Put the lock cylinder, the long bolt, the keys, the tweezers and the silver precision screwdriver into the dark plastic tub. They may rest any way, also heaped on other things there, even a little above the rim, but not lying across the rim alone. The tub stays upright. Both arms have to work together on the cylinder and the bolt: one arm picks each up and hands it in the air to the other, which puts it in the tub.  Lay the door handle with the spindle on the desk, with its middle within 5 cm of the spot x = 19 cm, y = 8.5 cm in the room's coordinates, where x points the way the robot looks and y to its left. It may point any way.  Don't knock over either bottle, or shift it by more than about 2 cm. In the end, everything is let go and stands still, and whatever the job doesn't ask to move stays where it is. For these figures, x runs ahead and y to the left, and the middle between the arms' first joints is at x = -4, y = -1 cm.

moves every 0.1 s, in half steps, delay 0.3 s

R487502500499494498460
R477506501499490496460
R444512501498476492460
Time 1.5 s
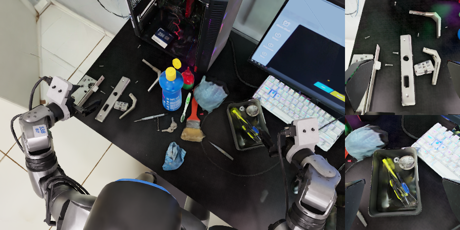C575 R563650277481564574598510517082e559635210 L433651306546560565584493447082e414643242

R419516502496466489476
R396522501497456484488
R385524500495452485500
R379524500495448485500
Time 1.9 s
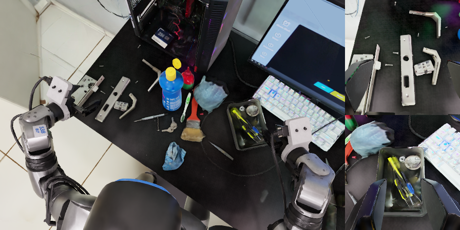C575 R558651278477566572597507525032e558635211 L433651306546560565584493447082e414643242

R379526500495448483500
R380530498493450483500
R379532496493450483500
R382534493491450484500e489492566
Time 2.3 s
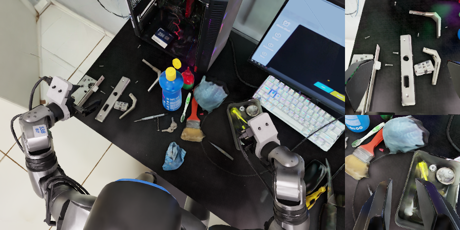C575 R540655278465570562586498551025e558636215 L433651306546560565584493447082e414643242

R382538491490450482500e483488574
R381538487488450483500
R385538488488450483500
R391540492488452481500
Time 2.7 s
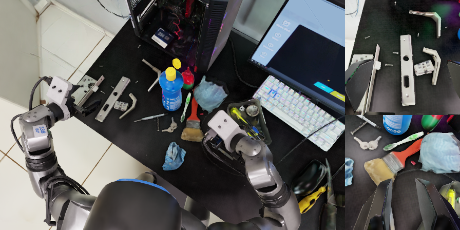C575 R519658280456575549566490574025e556636226 L433651306546560565584493447082e414643242

R395540499491452478500
R402538514495454472500
R407536525499454471500
R424536545504458467500
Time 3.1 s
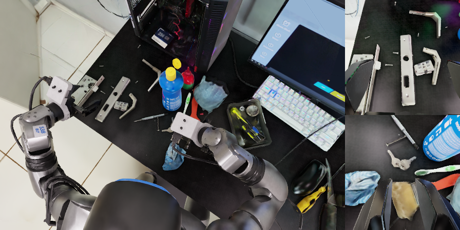C575 R501662279450580533542489590025e550634239 L433651306546560565584493447082e414643242

R439534559511462467500
R460536559512472471500
R471538553510478478500
R485532538508488485500
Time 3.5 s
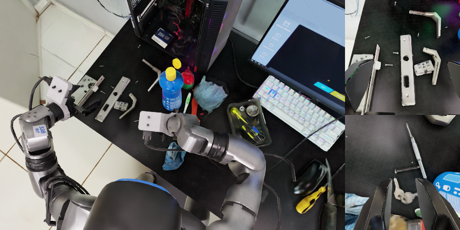C575 R481668284458589518509484598025e535627255 L433651306546560565584493447082e414643242

R487524525506492492500
R493510513505498496500
R494500508
R495494506
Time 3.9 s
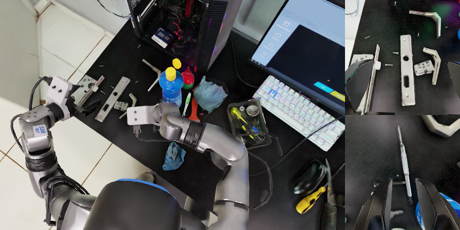C575 R476675292467593516494481598025e525624259 L433651306546560565584493447082e414643242

R495494504
R495494504
R495494504
R495494504
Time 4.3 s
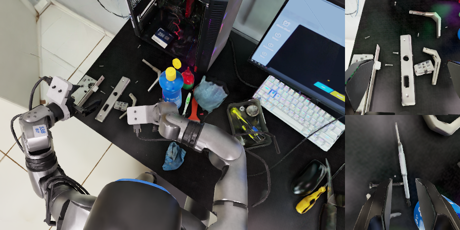C575 R476676292468593517494480598025e523625259 L433651306546560565584493447082e414643242

R497494503
R499496503
hold
hold
R491512505
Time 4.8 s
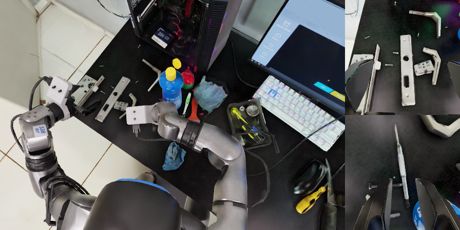C575 R476675293468593518493479598025e523624259 L433651306546560565584493447082e414643242

R485526507500498500500
R483540507
R491548505499498498500
R495542504
R497534503
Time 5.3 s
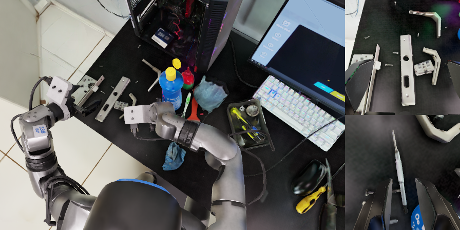C575 R474677294467593518493478597025e521625259 L433651306546560565584493447082e414643242

R498524501
R499520498
R501514497
R501510496
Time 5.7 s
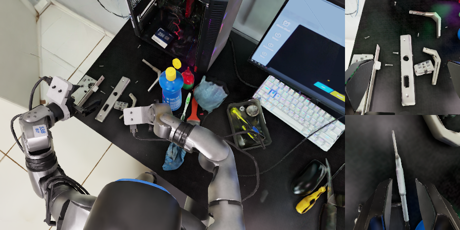C575 R472683295467593518492478597025e517628258 L433651306546560565584493447082e414643242

R501506496500498500475
R500506494498498501475
R500506494498498501489
R503506495497500499494
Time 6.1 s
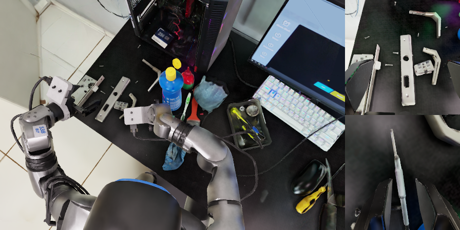C575 R472685295468593519492478597018e517629258 L433651306546560565584493447082e414643242

R503506495497500499494
R503506497497500499494
R501496496
R500488494
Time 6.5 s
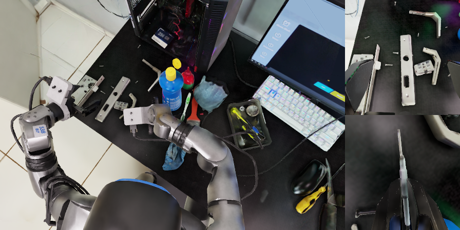C575 R472685295467592519492477597006e517629258 L433651306546560565584493447082e414643242

R495472491
R489456493
R482448491
R482442491
R486460494
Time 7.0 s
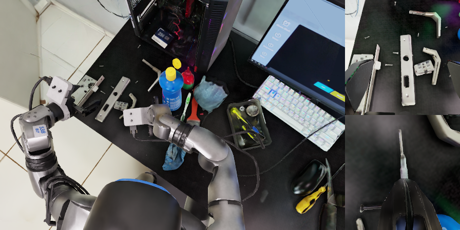C575 R472683294469593518491478597000e517628258 L433651306546560565584493447082e414643242

R500500500500500500500
R500500500
R498496501
R494488502
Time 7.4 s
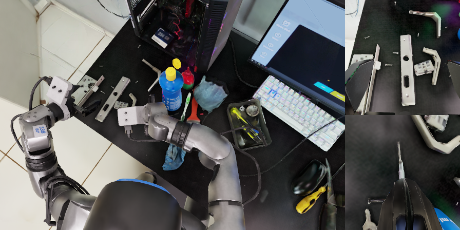C575 R470676292469593518491479597000e517625259 L433651306546560565584493447082e414643242

R495490504
R495490504
R497488505501498496522
R502488506500496492522
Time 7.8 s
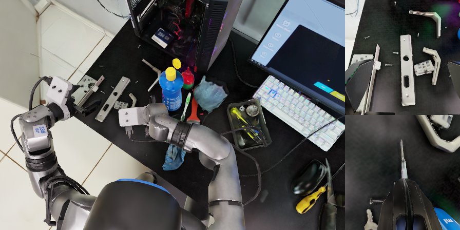C575 R471677292469594517491479597000e517625259 L433651306546560565584493447082e414643242

R509488510495494478515
R513488508492490469500
R516486512494490466500
R523490514494492468500
R521494512497496478500
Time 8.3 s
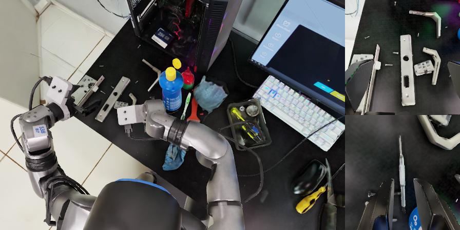C575 R471675293476596514486482597020e514622260 L433651306546560565584493447082e414643242

R516494512499498484500
R511496509501500491500
R506496506
R504498505
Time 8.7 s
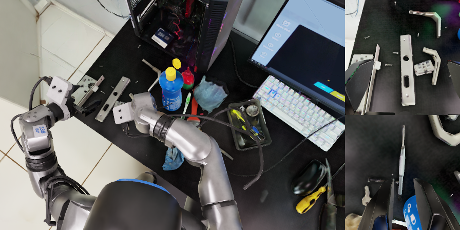C575 R473673294491599510478489597020e507617260 L433651306546560565584493447082e414643242

R504498507
R504498507
R502498506
R501498502
hold
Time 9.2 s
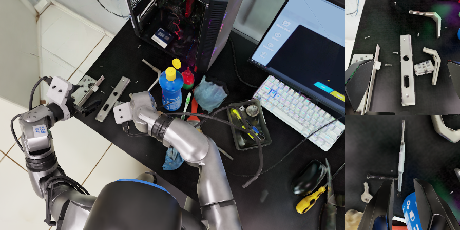C575 R474673294494599510478489597020e506617260 L433651306546560565584493447082e414643242

hold
hold
hold
R498520501
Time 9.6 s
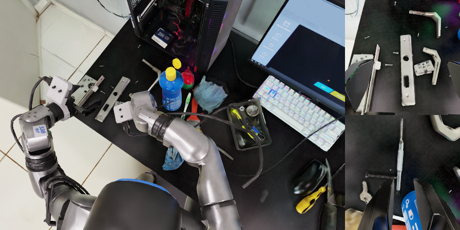C575 R474673294494599510478489597020e506617259 L433651306546560565584493447082e414643242

R494538500
R494536502
R499532503
R499530503
R497532499497502499500
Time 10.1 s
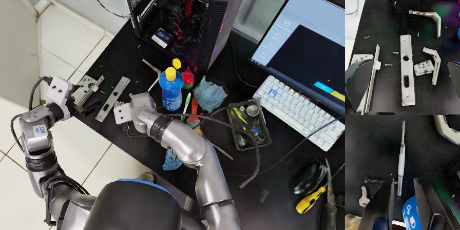C575 R473676294494599510477489597020e504619259 L433651306546560565584493447082e414643242

R500528500
R503524501
R504522501
R502520499
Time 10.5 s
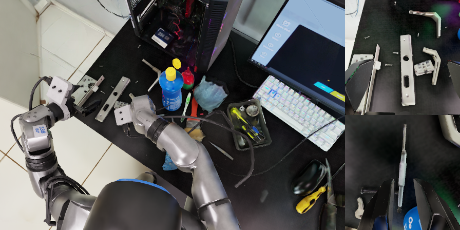C575 R472681294495599510478489597020e501622257 L433651306546560565584493447082e414643242

R502518499
R502516499
R502514499
R502512499
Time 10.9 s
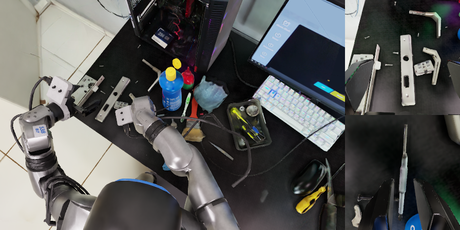C575 R472684295495599509479490597020e498624255 L433651306546560565584493447082e414643242

R504508499
R504506499499498498479
R501506496499498498479
R501506496499498498491
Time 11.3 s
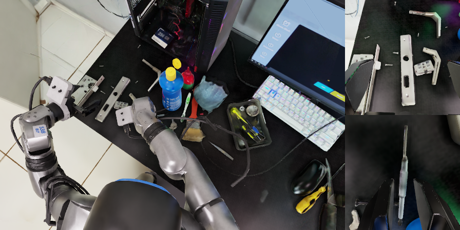C575 R472685295494599510479489597020e495625253 L433651306546560565584493447082e414643242

R498506494498500501493
R498506494498500501493
R498504494498500501493
R500504494
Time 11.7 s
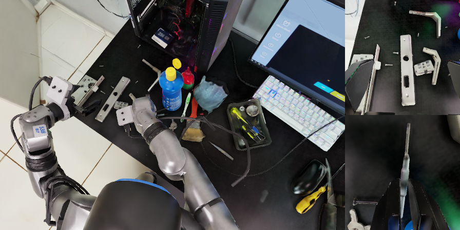C575 R473685295495599510479489597007e495625253 L433651306546560565584493447082e414643242

R500504494
R501504496
R501504497
R501504497
R501504497
R499504496
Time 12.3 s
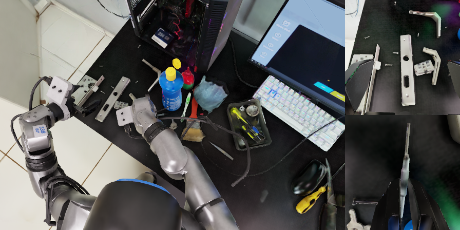C575 R473685295495599511478488597007e496625253 L433651306546560565584493447082e414643242

R501504496
R501504497
R501504496
R501504497
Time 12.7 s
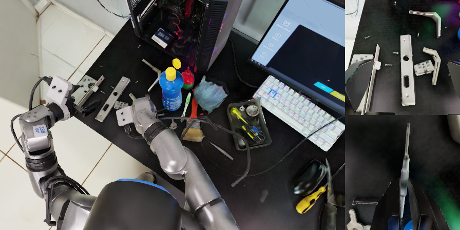C575 R473685295495599511478488597007e495625253 L433651306546560565584493447082e414643242

R501504496
R501504497
R498496494
R496486495
R491472490
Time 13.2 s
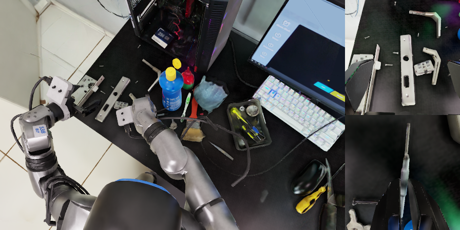C575 R473685295495599511478488597007e496625253 L433651306546560565584493447082e414643242

R487456493
R483446493
R481444491
R486462494
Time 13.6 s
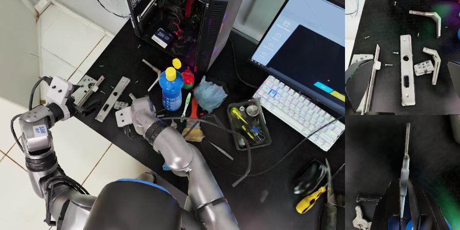C575 R473683294496599510478490597007e499623255 L433651306546560565584493447082e414643242

R491478499
R496488501
R495488504
R495490506
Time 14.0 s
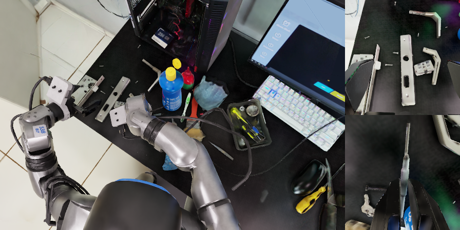C575 R470677293496599510477489597007e501620257 L433651306546560565584493447082e414643242

R498490507
R497492503
R499494503
hold
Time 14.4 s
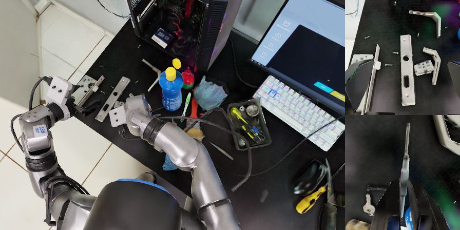C575 R470676292496599509477490597007e501619257 L433651306546560565584493447082e414643242

hold
hold
hold
R508496491499500503493 L506502498500498500460
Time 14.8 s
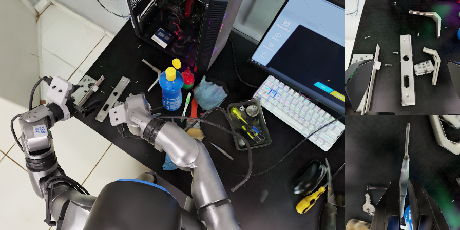C575 R470675293495599510478490597007e501619258 L433651306546560565584493447082e414643242

R517494480497500503493 L509504495500498500460
R538486453492502509493 L523510487498494501460
R550482426486502515493 L532514482498492501476
R569476413485510519493 L549520474496486501488
R578472415485516519493 L554528471498486501500
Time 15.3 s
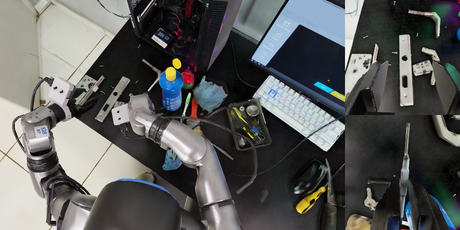C575 R473674292494599509480490597007e507618259 L434652305546560565585492447042e415644241

R542480441492508513493 L539516477497488503500
R547482464493516511493 L544518474495488504500e487494485
R568486477492528509493 L563520466492486500500e497502490
R596488491494544506493 L591526449489486493500
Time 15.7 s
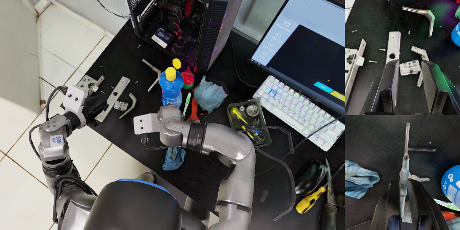C575 R489671280486599502491496599007e528618259 L442656301541561568588492454025e420650241

R589490504495546504493 L597524442491482492500
R587494517496550501493 L595528441489482493500e503512476
R591496522496552499493 L590532447490482495500e510514484
R593498521496552499493 L582532453492482496500
